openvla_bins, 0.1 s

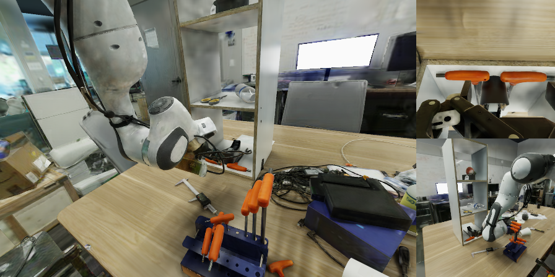R 9 90 673, 36 51 78, -85 -16 50, 84. Camera 479, -8 -90 -42

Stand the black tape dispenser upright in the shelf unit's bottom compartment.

129 128 128 128 128 128 255
